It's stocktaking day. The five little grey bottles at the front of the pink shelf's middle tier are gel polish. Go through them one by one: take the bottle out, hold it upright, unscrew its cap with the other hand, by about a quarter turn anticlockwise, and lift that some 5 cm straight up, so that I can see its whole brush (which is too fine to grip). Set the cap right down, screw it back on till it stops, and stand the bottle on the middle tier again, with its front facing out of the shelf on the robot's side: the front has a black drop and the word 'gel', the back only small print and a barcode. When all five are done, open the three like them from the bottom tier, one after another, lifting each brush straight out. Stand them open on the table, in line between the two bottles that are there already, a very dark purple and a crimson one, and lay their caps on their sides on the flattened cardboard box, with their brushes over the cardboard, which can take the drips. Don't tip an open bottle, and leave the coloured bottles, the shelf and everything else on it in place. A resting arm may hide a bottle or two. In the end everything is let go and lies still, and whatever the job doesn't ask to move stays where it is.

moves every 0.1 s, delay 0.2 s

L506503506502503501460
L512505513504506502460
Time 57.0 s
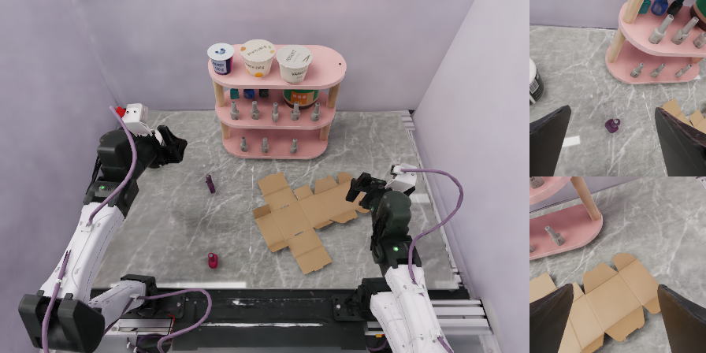C557 R573691370510519598597521486088 L437670391528525593594473479087

L528511529511513505465
L544514543518520508491
L558513554525526509494
L563507559531529509500
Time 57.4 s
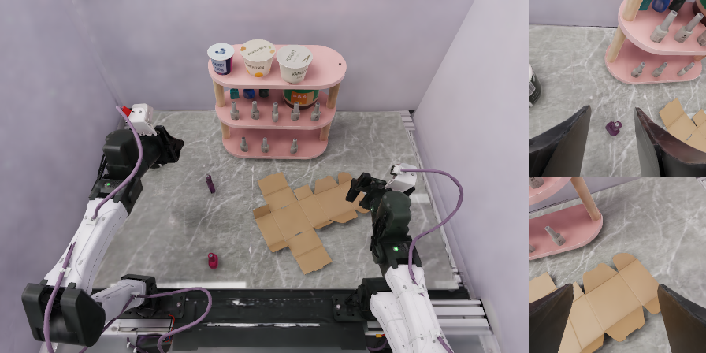C557 R573691370510519598597521486088 L440675395531525592594475475044

L559495556534527506500
L556486550535525504500
L546474539531518502500
L538463533528513500500
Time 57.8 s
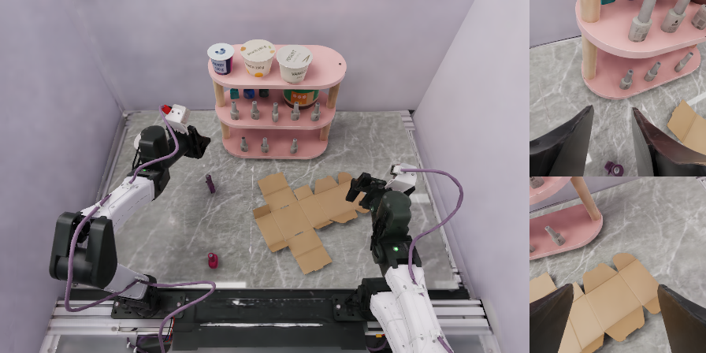C557 R573691370510519598597521486088 L456691413551518584586485451040

L527459522523508499500
L518463515518505499500
L512471508513503500500
L509476505510503500500
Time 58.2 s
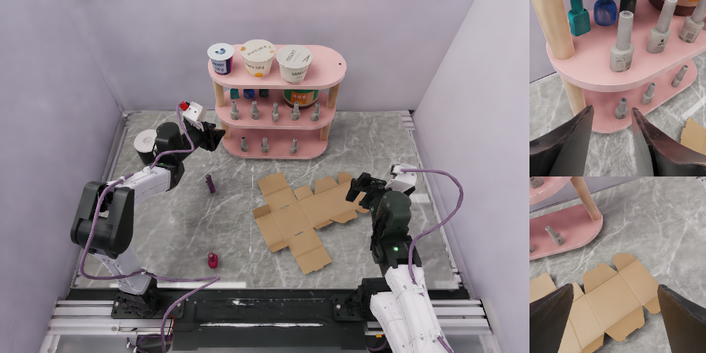C557 R573691370510519598597521486088 L465690423560505580580495440040

L508479503508503500500
L508480503508503500500
L507481503507502500500
L507482503507502500500
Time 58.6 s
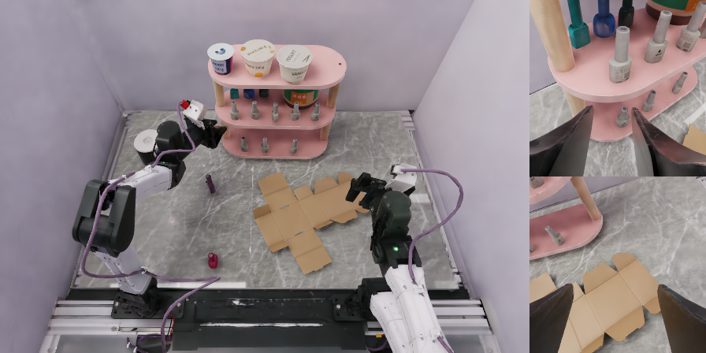C557 R573691370510519598597521486088 L466688424561502579579497439040

L506484502506502500500
L505490501504502500500
L502497500
hold
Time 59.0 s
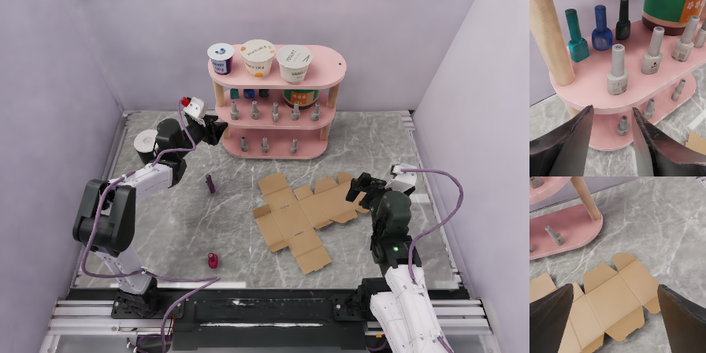C557 R573691370510519598597521486088 L468684425562498578578500438040

hold
hold
hold
L502501500499494500500
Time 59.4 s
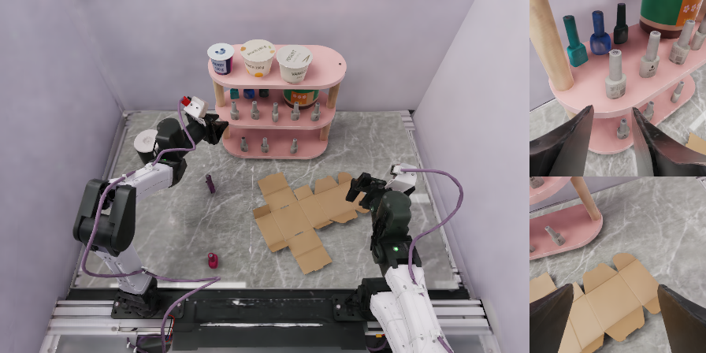C557 R573691370510519598597521486088 L468683425563497578578501437040

L504501500499489500500
L511501499499475499500
L512501498499462499500
L510502498499449499500
L502502498500441499500
L493502503500435499500
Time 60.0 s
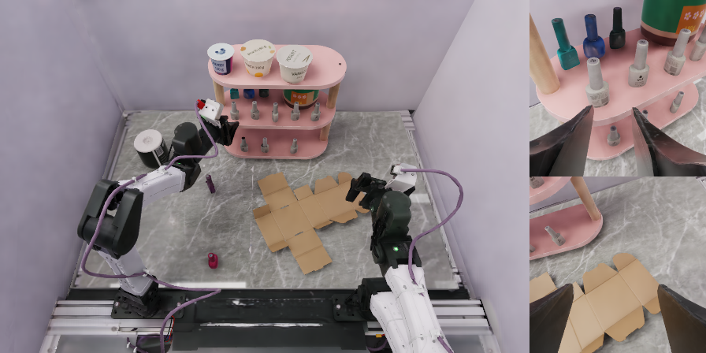C557 R573691370510519598597521486088 L478683423550496586586501450040

L486501505500431499500
L481500503500435499500
L479501498500440498500
L472503497499455499500
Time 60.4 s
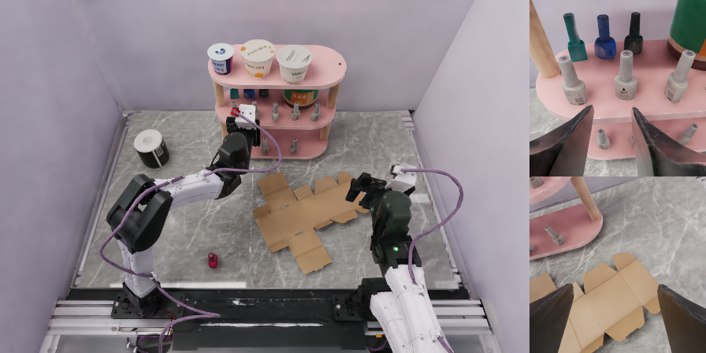C557 R573691370510519598597521486088 L487683423504495600600502496040

L470505499498468499500
L472505497497480500500
L480501498498488500500
L486502499498492501500
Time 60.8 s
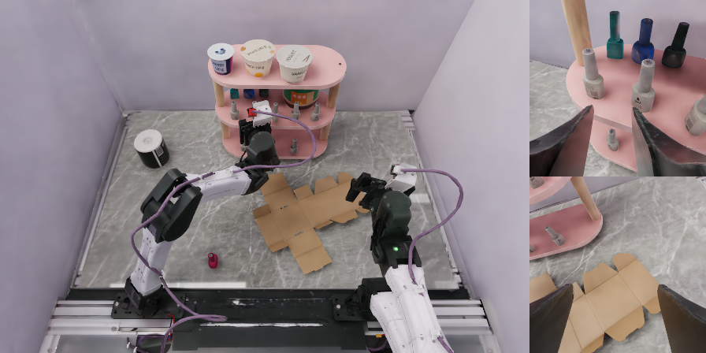C557 R573691370510519598597521486088 L485683423465493594594501535040

L489503500498495501500
L491504501498496501500
L492504501498497502500
L494504501498497502500
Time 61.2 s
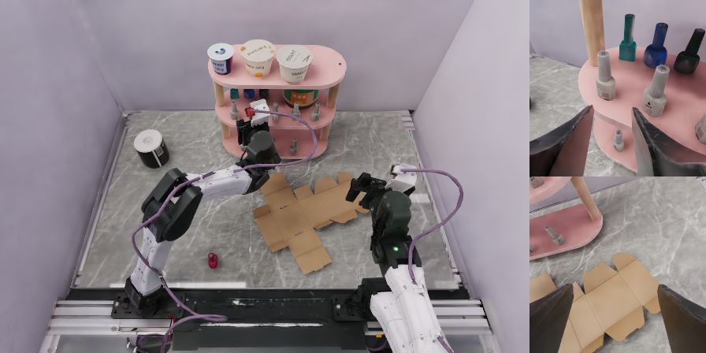C557 R573691370510519598597521486088 L483683422460493591592500540040

L495504501498498502500
L497503501
L499502501
hold
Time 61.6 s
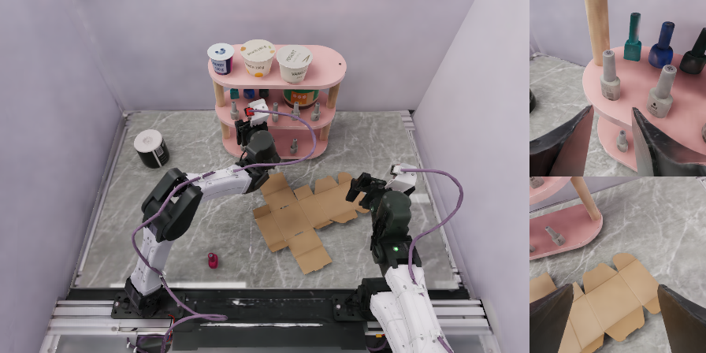C557 R573691370510519598597521486088 L481683422458494590591501542040

hold
hold
hold
hold
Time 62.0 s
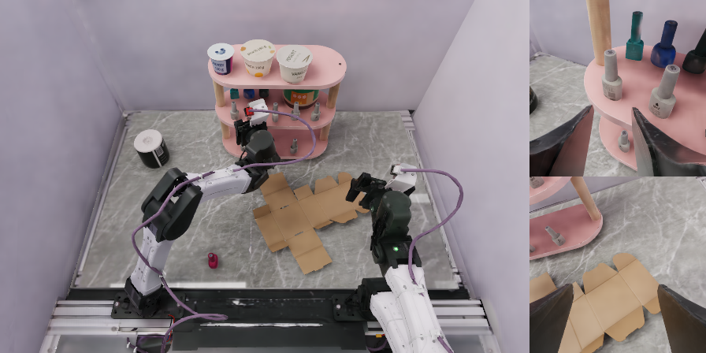C557 R573691370510519598597521486088 L481683422457494590590502543040

hold
L498500503
L496500506
L492502515
L488504523
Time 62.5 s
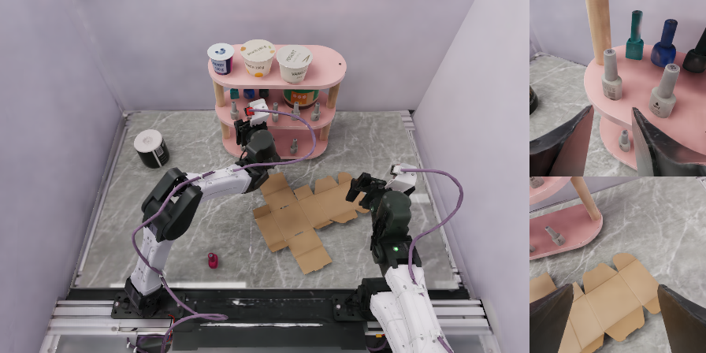C557 R573691370510519598597521486088 L481684422457494590590503543040

L488509529
L488514531501503498500
L494513525501504498500
L498511519502504498500
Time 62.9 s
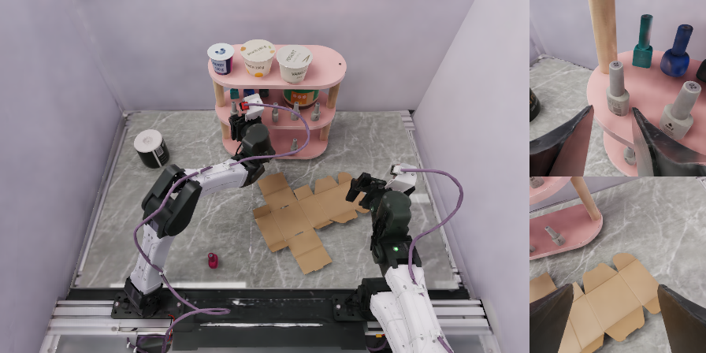C557 R573691370510519598597521486088 L476685427455494589589504545040

L503504511502504497500
L505499506503504497500
L506498502502503497500
L505498502502503497500
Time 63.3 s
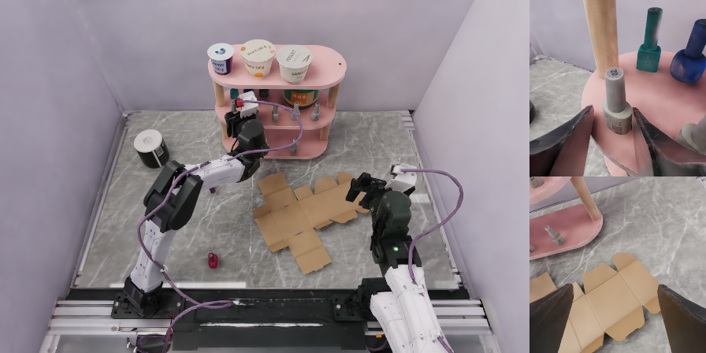C557 R573691370510519598597520486088 L472689434455495589589505545040

L504498501502502497500
L504498501502502497500
L503498501502502498500
L503498501
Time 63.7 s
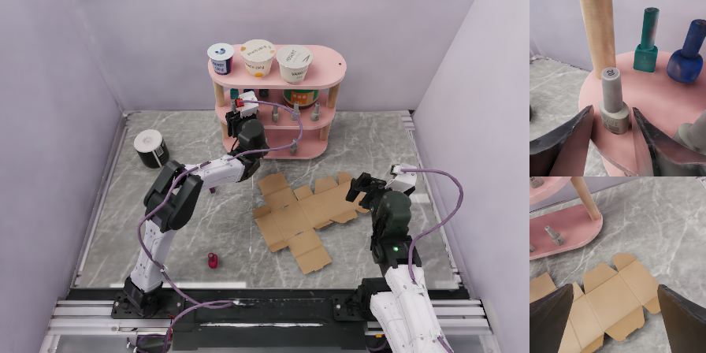C557 R573691370510519598597520486088 L473689435456495590590504544040

L502499500
hold
hold
hold
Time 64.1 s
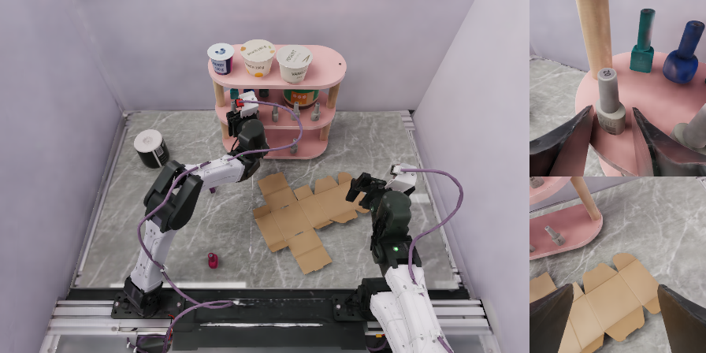C557 R573691370510519598597520486088 L474689435457495590590503543040

L500499499500500500460
L500500500500500500460
L499500500500500500474
L499500500500500500476
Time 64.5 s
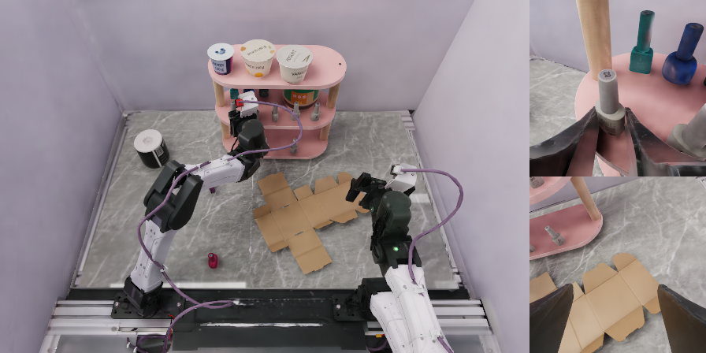C557 R573691370510519598597520486088 L474689435458494590590502543026

L500495500500500500476
L500489500500500500476
L500482498
L501476496
L508475482
L514473468
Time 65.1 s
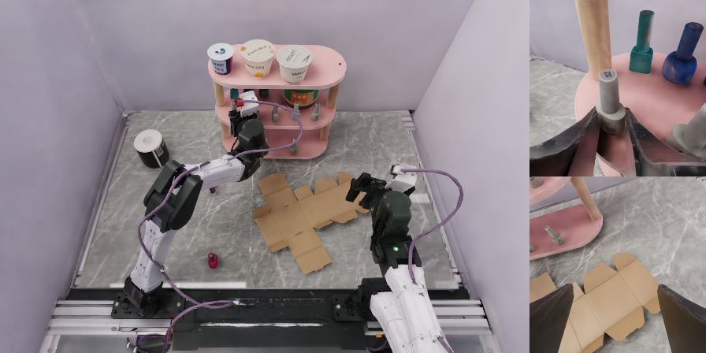C557 R573691370510519598597520486088 L474689435458495590590503543025

R497499500500497500500 L520472450501505499490
R493498500501494499500 L521471438501509499490
R478492500503482498500 L514473438502521498490
R463488499504470496500 L508475446503532496490
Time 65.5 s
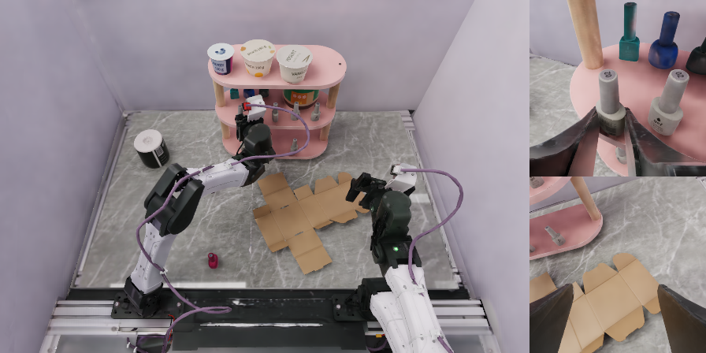C557 R573691370510519598597520486088 L481688428462496593592505538025

R449481498507457495500 L505481453503542495490
R437474498510449495500 L511484457503550494490
R430467497514443497500 L517487458502554494490
R425460496517439498500 L521492457502557496490
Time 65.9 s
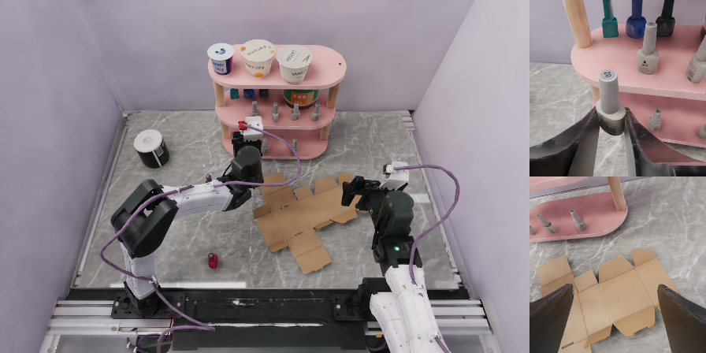C557 R565691370487519597598519510088 L483686410492498600599506508025

R425452494520438500460 L524494455501559496490
R426445492523438501460 L525497451501560497490
R427443489524439503460 L526498446501562498490
R428444486525439505477 L526498441501562499490
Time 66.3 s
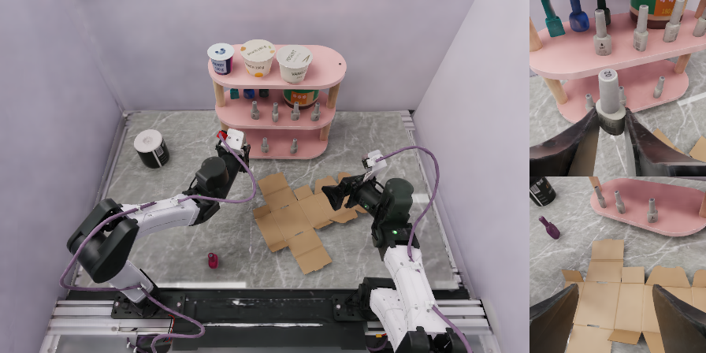C557 R547689371439516578579520558063 L486685400541499591591502459025

R430447483524439507482 L525498437501563499490
R435451483522440508492 L523497434502563499490
R442456481518446509500 L519498431502564498490
R449460479516453508500 L516499432502563498490
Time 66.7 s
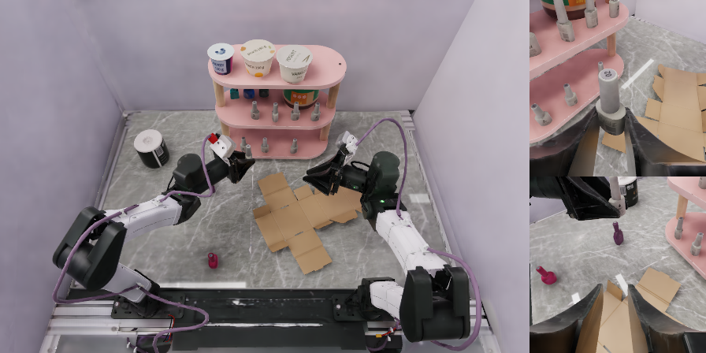C557 R525680373406502535535514593027 L492687389582499557557499418025

R458468476514464506500 L514500436502561499490
R464473474512473504500 L510495441504558498490
R472477477510481502500 L505490453506545497490
R479482482507488501500 L500491465506534498490
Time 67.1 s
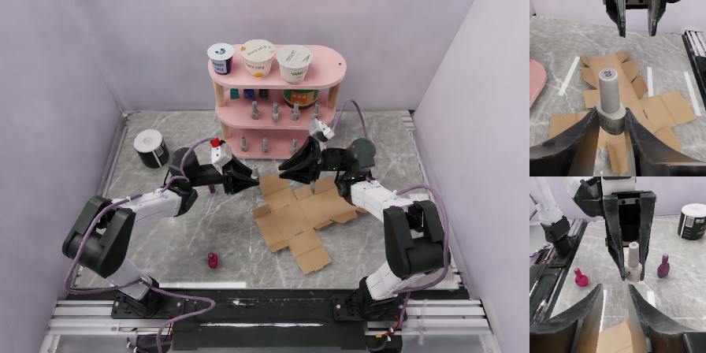C557 R508674371401492491491507599027 L498690372600498504503494400025

R488487491504493501500 L497492477505520499490
R494491497501497500500 L498490487504511499490
R497493500 L499492493503504499490
R497493501 L500494498
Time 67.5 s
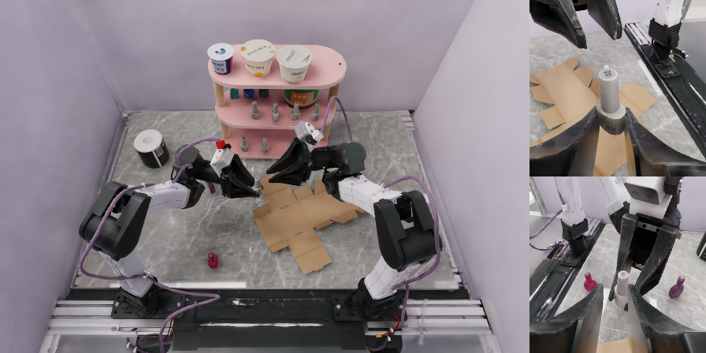C557 R502671365403492478477500597027 L498689362595496470470497405025

R497493501 L501495500
R497493501 L501495501
R498493501 L502495501
R498495500 L501495501
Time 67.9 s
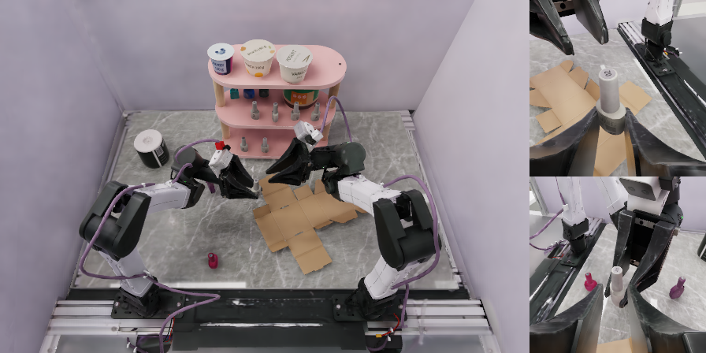C557 R501671365403492477477500597027 L498688361594497467467498406025

R499497500 L501496501
L501496501
L501497501
R500498500 L501497501
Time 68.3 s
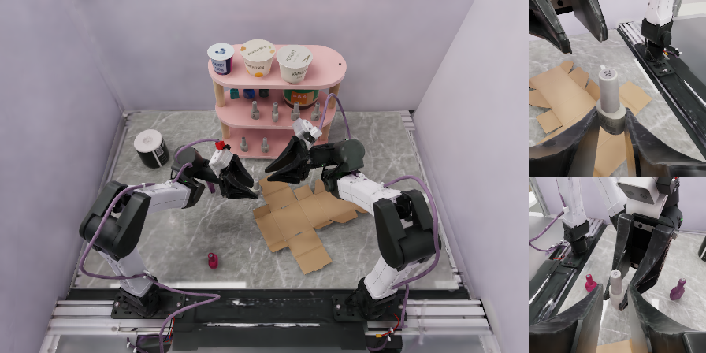C557 R501670366403492477476501597027 L498688361594497467467498406025

R500498499 L501497501
R500498499 L500497501
L500498500
hold
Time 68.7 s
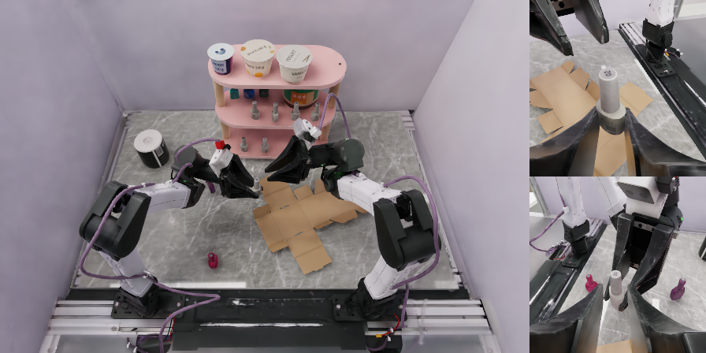C557 R501670366403492477476501597027 L498687361594496467467498406025

R501498499
R501498499
hold
hold
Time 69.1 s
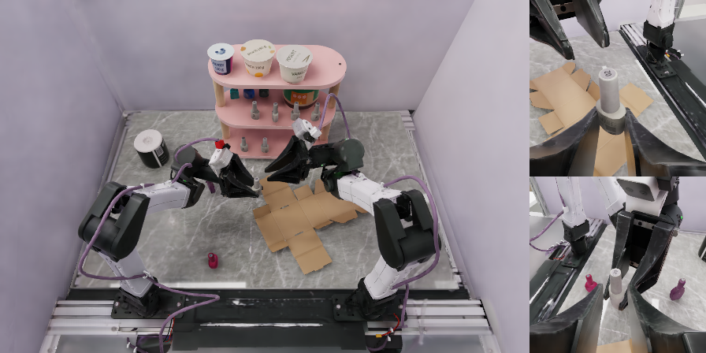C557 R501670366403492477476501597027 L498687361595496468468499405025

hold
hold
hold
hold
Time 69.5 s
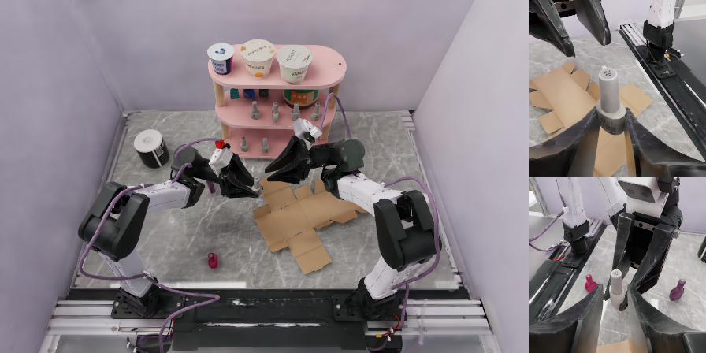C557 R501669366403492477476500597027 L498687361595496468468498405025

R498500500
R495500499500499500500
R490501498500497500500
R484501497499496500500
R480504497499495499500
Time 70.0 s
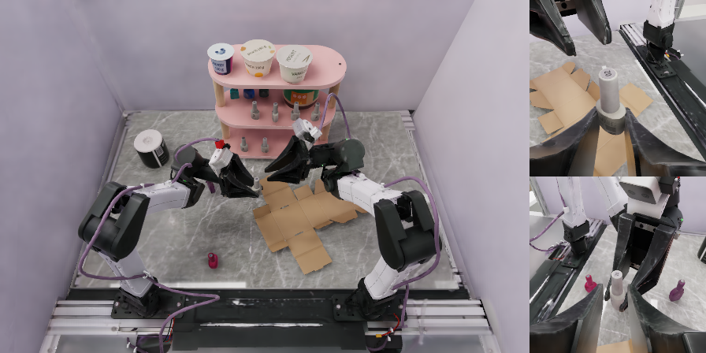C557 R501669365403492476476500597027 L498687361595496468468498405025

R479509498499496498500
R482518501498497495500
R486524504498499493500
R492522505499500493500
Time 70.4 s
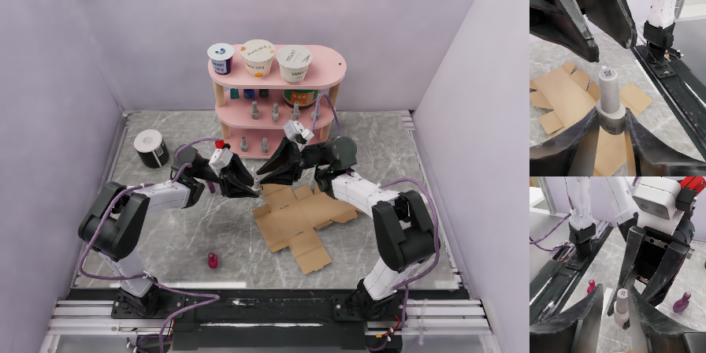C557 R496668362405492470470497595027 L498687361595496468468498405025

R496518503500501494500
R498515502500501496500
R499513501499501497500
R499510501
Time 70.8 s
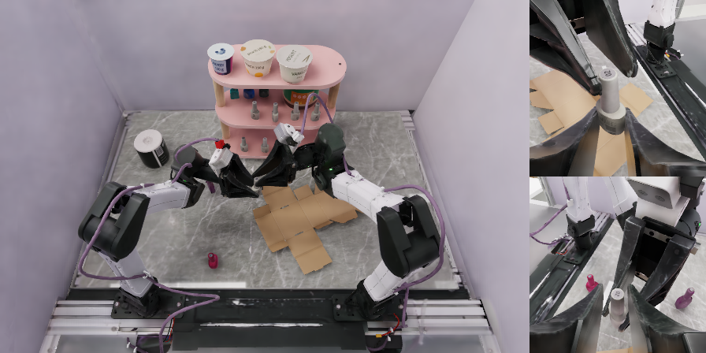C557 R493672363405497469469498595027 L498687361595496468468498405025

R499507501
R499504501
R499503501
R499502501
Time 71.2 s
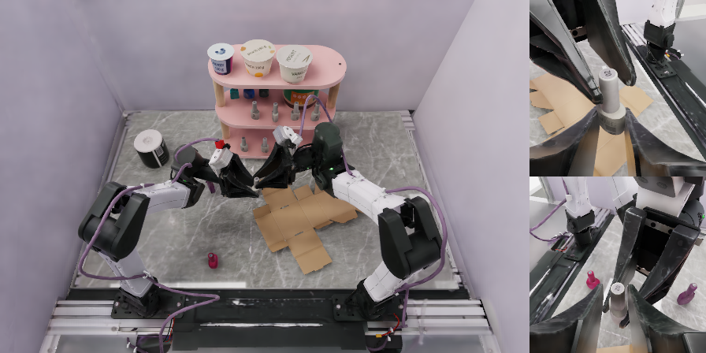C557 R493674363405499469469499595027 L498687361595496468468499405025

hold
hold
hold
hold
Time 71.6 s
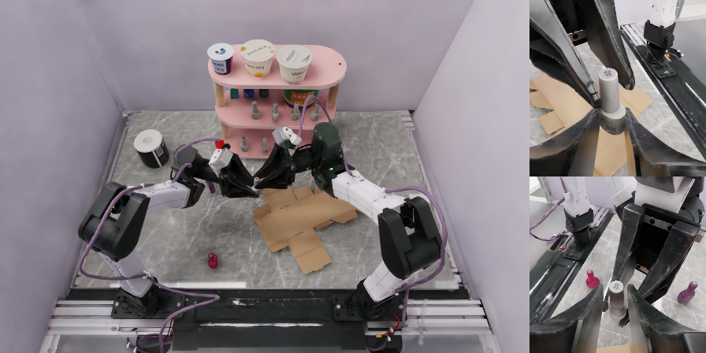C557 R493675363405499470470500595027 L498687361595496468468499405025

hold
R500499500500499500474
R500499500500499500474
R500500500500499500484
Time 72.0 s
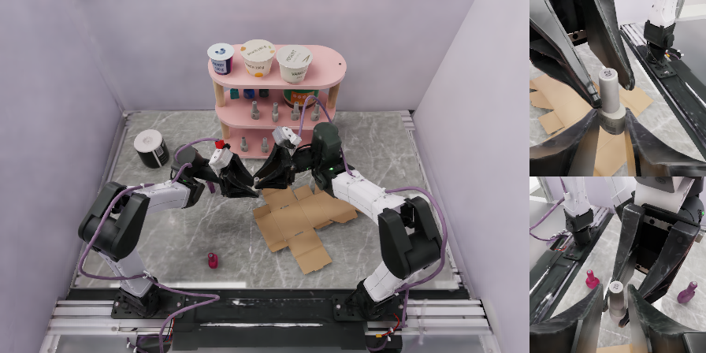C557 R493675363405499470470500595022 L498687361595496468468499405025

R500500500500499500489
R500500500500499500489 L500500500500500500526
R500499500500499500489 L500500501500500500526
L500500501500500500524
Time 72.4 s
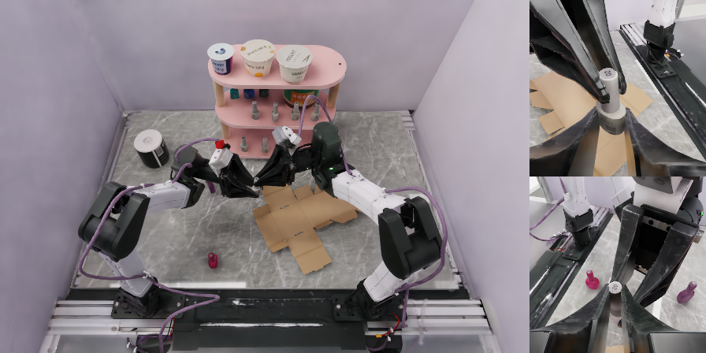C557 R493675363405499470470500595013 L498687361595496468468499405025

hold
R500503500499505499490 L500500501500495500500
R500503500499510499490 L500500501500490500500
R500503501499519500490 L500500502499481500500
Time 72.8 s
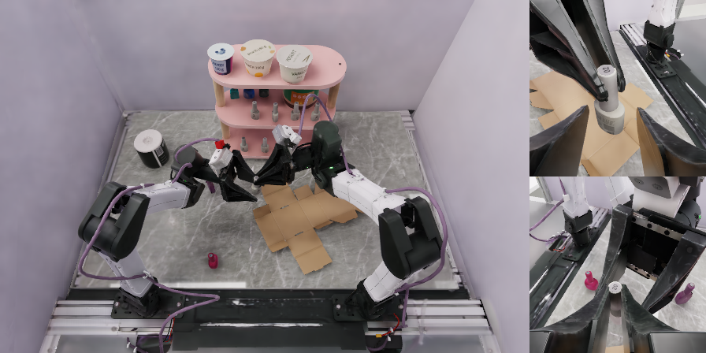C557 R492674364405499470470499595013 L498687361595496468468499405050

R501503500499527500490 L500502502499473500500
R502504501499533500490 L501505505498468501500
R501503505500537500490 L501508510497464501500
R502505510499539500490 L500510514497462502500
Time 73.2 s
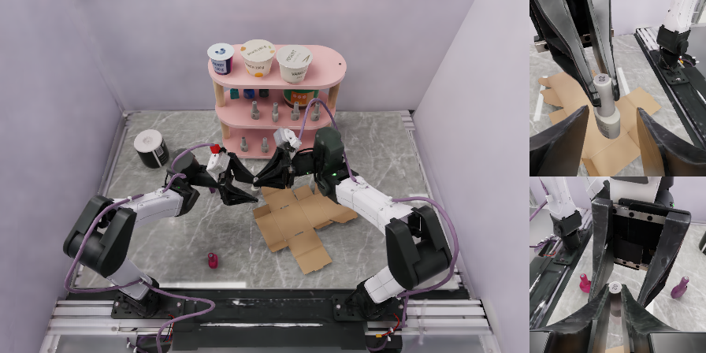C557 R492674363402500480480500598013 L498685360598495480480501402050

R503509513497541499490 L499511516497461502500
R505512516496542499490 L497511517497460502500
R507513518496543499490 L495510518497460502500
R510513518497542499490 L492510518498461502500
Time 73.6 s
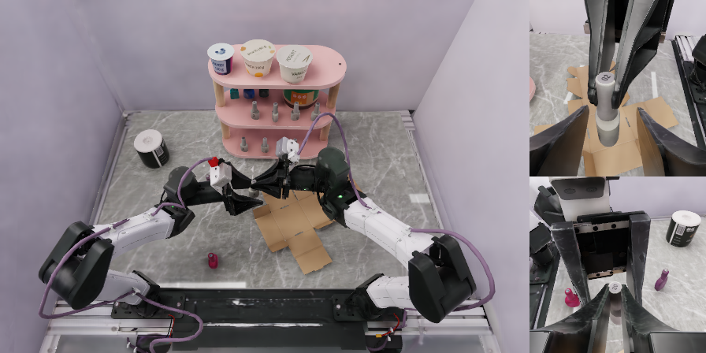C557 R491672360401499514514497599013 L499685359599495514514501401050

R512512519498540499490 L490509519498462502500
R514511519498533500490 L489508518498469502500
R515510518499526500490 L488507517499476502500
R515509516499519500490 L489507515499484501500
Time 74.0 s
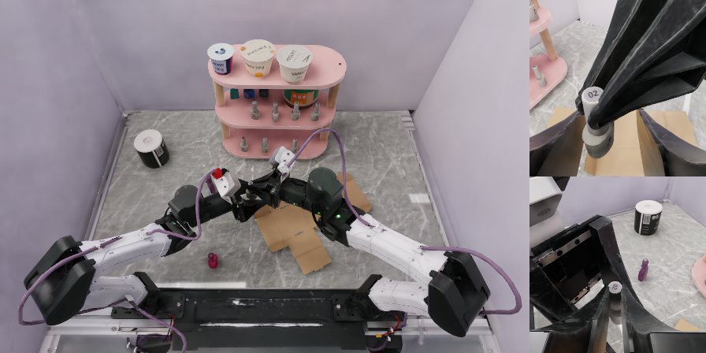C557 R490673360409501540540498591013 L499685360591496541541500409050

R513507511500512500490 L491506510500491501500
R510506506500508501490 L495505505500496501500
R508505503500505501490 L498504501
R507504502501504502490 L499503500
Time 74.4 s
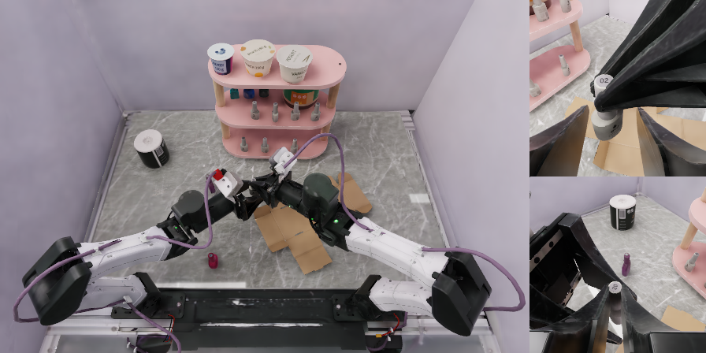C557 R492674364418503557557498582013 L497687364581498558558500419050

R505502501501503502490 L499503500
R502498501501501502490
R500493501502500503490
R499492500502500503490
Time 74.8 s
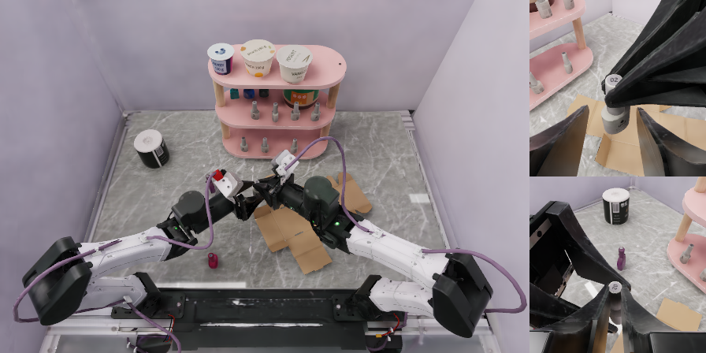C557 R494677364420505560560498580013 L496687364581499559559501419050

R499494500
R499497500
hold
hold
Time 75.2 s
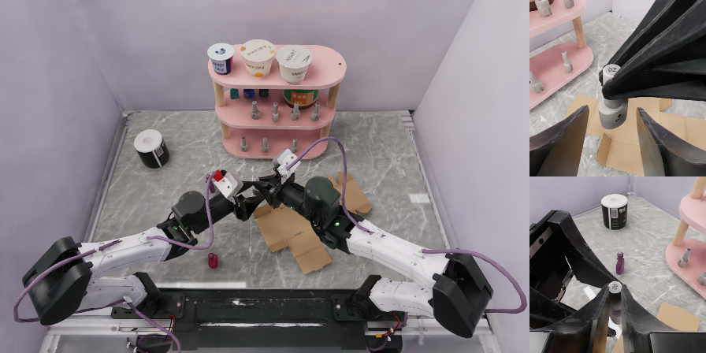C557 R495676364420502561560497580013 L496688364581499559559501419050

R499502499
R499502499
R500502500
R500502500
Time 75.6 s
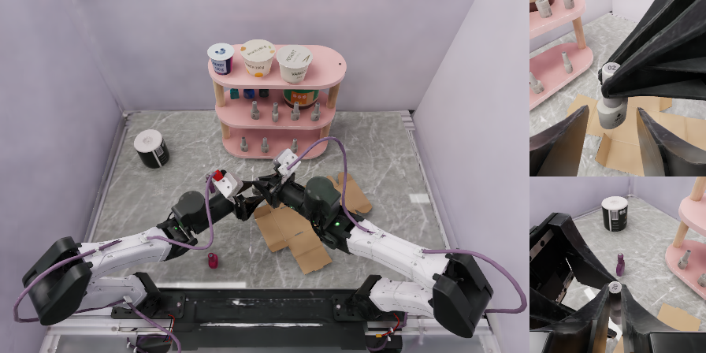C557 R494675364420501560560498580013 L496688364581498559559501419050

R500502500
R500502500
R500502501
hold
L500500499500500500460
L501500499500500500460
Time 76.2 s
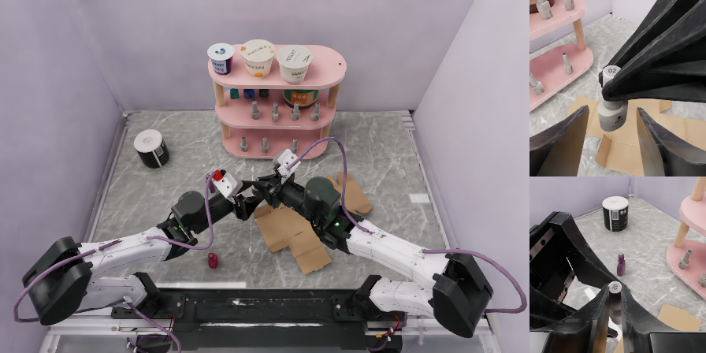C557 R494675364420501560560498580013 L496687364581498559559501419050

L501500499500500500460
R500502500 L500499500500499500475
R500502500499496499490 L500499499500503500475
R500502500499493499490 L500499499500506500475
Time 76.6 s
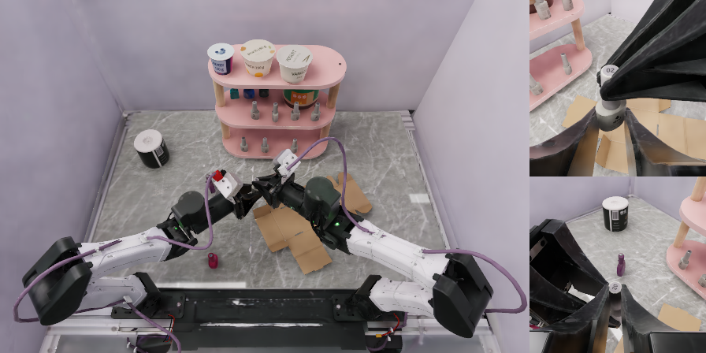C557 R494675364420501560560498580013 L496687364581498559559501419026

R500501499500484499490 L501499499500515500490
R498501498500476499490 L502499497500524500490
R498501497500469499490 L503499497499530500490
R497498497500466500490 L503496497499533499490
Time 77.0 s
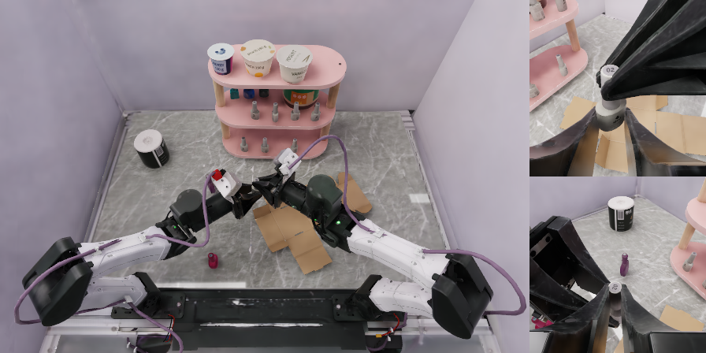C557 R494675364416501554554498584013 L497688363585498552552501415026

R498491497502464501490 L503490496500535498490
R498488494503463502490 L503486495501537497490
R498488492503462502490 L503487492501537497490
R499489490504463502490 L502488490501537497490
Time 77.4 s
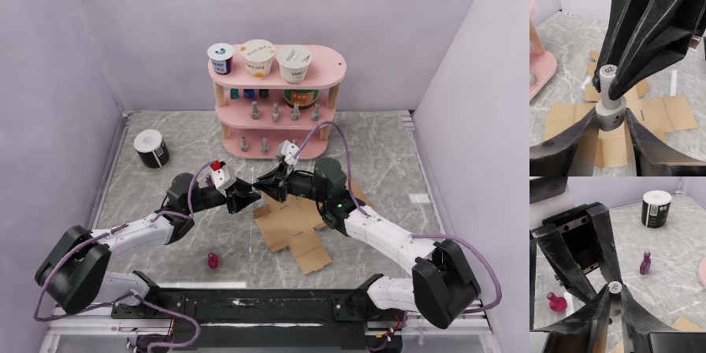C557 R494678365405503532532502595013 L497690364596500529529499404026

R499489488504468502490 L502488488501530498490
R500489487504474502490 L502488488501524498490
R500485487504482502490 L501487489501516498490
R501481491503488501490 L501488493501510499490
